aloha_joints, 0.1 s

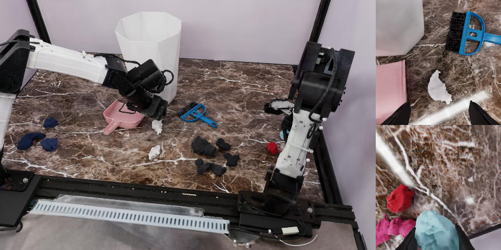R joints -15 92 55 -52 -7 -77, 257 -463 47, 5 12 -99, 85 -52 -2, 44. L joints -62 120 91 -35 -19 -35, 279 -16 80, 47 -23 -85, -39 -92 3, 71. Camera -486 -221 767, 72 9 -69, 12 -99 0
[-1.088, 2.098, 1.588, -0.609, -0.331, -0.618, 0.75, -0.266, 1.611, 0.955, -0.904, -0.119, -1.345, 0.46]

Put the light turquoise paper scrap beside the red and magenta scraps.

[-1.099, 2.128, 1.639, -0.668, -0.377, -0.648, 0.74, -0.268, 1.637, 0.940, -0.842, -0.158, -1.366, 0.39]
